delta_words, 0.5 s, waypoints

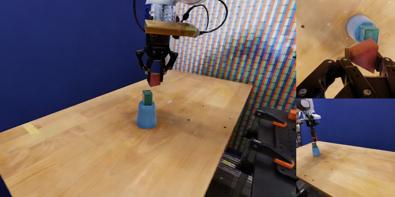R 29 161 523, -2 100 -3, -98 -3 -19, 41. Camera 330, 1 41 91, 100 -3 0

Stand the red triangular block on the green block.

R left 15 down 4 near 18 tipaway 1 tipright 1 close 40
